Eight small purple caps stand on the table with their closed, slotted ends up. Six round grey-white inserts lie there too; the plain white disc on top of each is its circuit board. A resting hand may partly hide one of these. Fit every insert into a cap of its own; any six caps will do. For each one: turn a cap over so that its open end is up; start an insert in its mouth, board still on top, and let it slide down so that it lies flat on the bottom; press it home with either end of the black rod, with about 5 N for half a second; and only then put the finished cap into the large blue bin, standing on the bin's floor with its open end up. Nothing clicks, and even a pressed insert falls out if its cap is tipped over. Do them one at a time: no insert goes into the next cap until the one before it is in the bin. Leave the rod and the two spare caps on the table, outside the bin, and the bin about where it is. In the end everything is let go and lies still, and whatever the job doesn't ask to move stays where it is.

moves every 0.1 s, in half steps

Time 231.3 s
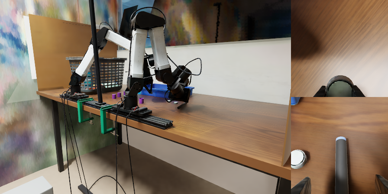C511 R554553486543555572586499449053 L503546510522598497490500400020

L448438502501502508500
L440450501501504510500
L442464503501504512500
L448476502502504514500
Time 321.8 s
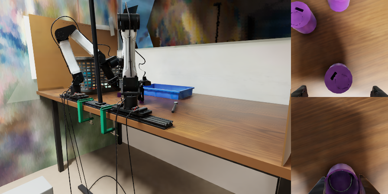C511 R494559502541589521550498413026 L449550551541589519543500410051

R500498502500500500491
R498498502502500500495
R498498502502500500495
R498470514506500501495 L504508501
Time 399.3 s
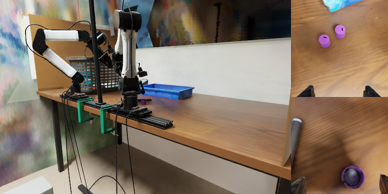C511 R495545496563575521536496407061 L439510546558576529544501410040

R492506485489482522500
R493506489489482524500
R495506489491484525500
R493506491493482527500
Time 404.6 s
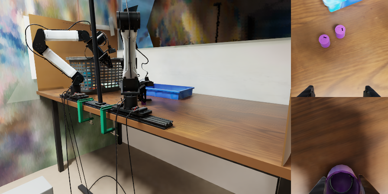C511 R498558493541589520550497413025 L439510546558576529544501410040

R497438527512500502495
R502404536514500502505
R508378551516500502500
R523388556512498500500
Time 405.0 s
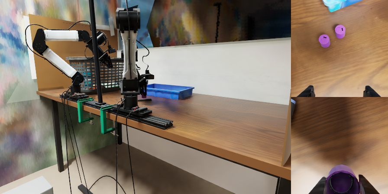C511 R499547495540589521549499413025 L439510546558576529544501410040

R536404560510496501500
R544428561506494499500
R548444561500492500500
R548462561496488500500
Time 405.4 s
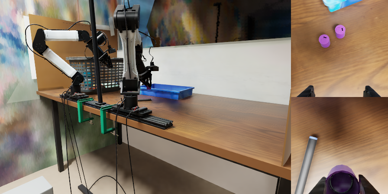C511 R506537503541588523548501412025 L439510546558576529544501410040

R550468562498488500500
R552472562498486500500
R553474566498486500500
R555476572500486500500
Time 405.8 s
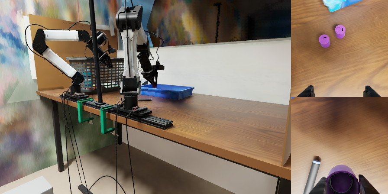C511 R516536512539590520551497414025 L439510546558576529544501410040

R556478574502486500500
R556478576504484500500
R556478578504484500500
R556478580506484499500
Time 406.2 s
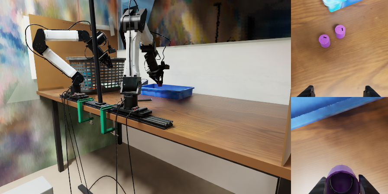C511 R525536522538590521556496417025 L439510546558576529544501410040

R557480582506486499500
R558484579506486499500
R558486579506486499500
R558490577506486499500
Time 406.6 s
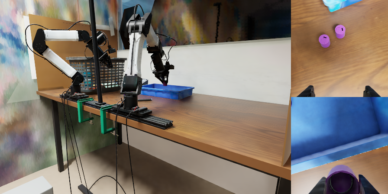C511 R534536533537590523560496420025 L439510546558576529544501410040

R558492577506486499500
R556498578506486499500
R556504576504486500500
R553514570504486500500
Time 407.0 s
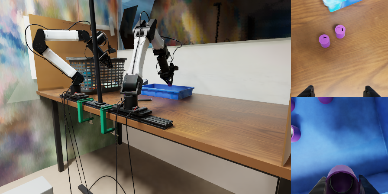C511 R543538543536590525563496423025 L439510546558576529544501410040

R553522566504488500500
R545530557504488501500
R541534553504490501500
R532532544506490499500
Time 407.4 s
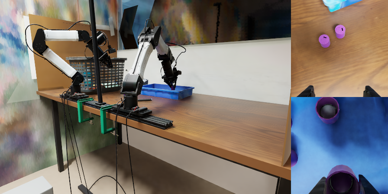C511 R551547552534591526567496426025 L439510546558576529544501410040

R525528537506490499500
R516520528506490499500
R515516526506492499500
R511512521506494499500
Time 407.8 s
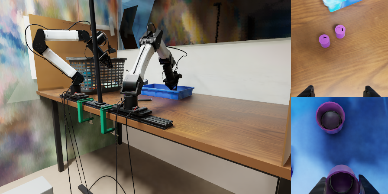C511 R552553554534590527570496428025 L439510546558576529544501410040

R510514517504494500500
R508512513
R507516509
R505518507
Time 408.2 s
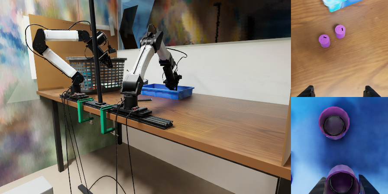C511 R553555556534589529571496430026 L439510546558576529544501410040

R504520503
R502522502
R500526498
R500524498
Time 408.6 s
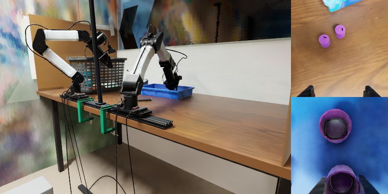C511 R554556557534589530571496430026 L439510546558576529544501410040

R500520496
R500514498
R500510500
R502510500
R502510500
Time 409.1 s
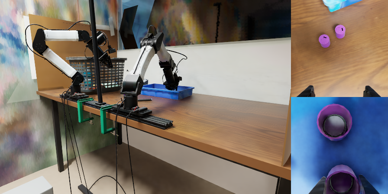C511 R553557556534589530571496430026 L439510546558576529544501410040

R502508500
R500504500
hold
hold
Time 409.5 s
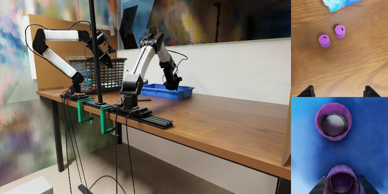C511 R554558556533590530571497430026 L439510546558576529544501410040

R500502502500500502529
R500502500500500502529
R500500502502500500516
R500490504
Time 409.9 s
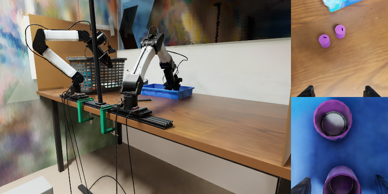C511 R554559556532590530571497430053 L439510546558576529544501410040

R505452511506500497500
R511416521509500495500
R513380527511500495500
R518350532515500492500
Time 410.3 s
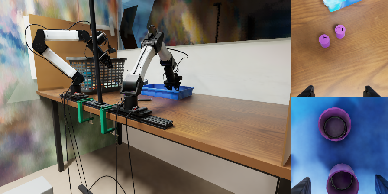C511 R554556556531591528572497430053 L439510546558576529544501410040

R505344509513500492500
R495346491513500492500
R485358476513500492507
R482370472513500492507
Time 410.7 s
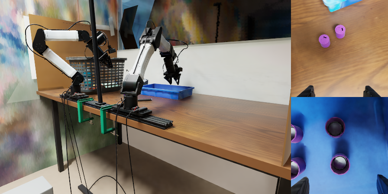C511 R553538555532590530571498430058 L439510546558576529544501410040

R479400462509500495509
R474432457504500498506
R477452459500500500508
R477458461500500500506
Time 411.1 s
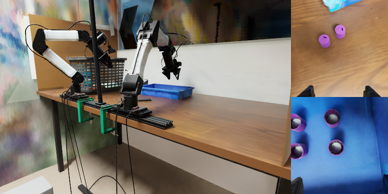C511 R549531549532590530571498430068 L439510546558576529544501410040

R480458468
R482458470502500498500
R485456476
R485456480
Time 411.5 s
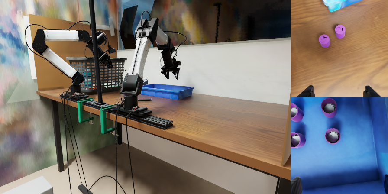C511 R547530545531591528572497430070 L439510546558576529544501410040

R488456481
R488456481
R485456480
R485456480
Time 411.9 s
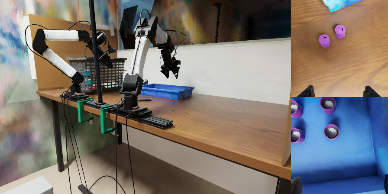C511 R546528543531591528572497430070 L439510546558576529544501410040

R488458485
R491462489
R491466491
R491468491
R493466491
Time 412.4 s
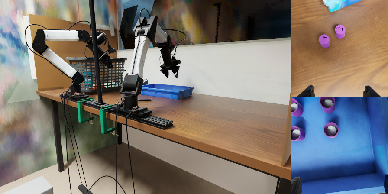C511 R546527542531591528572497430070 L439510546558576529544501410040

R493466491
R494470497506500497500
R496482499
hold
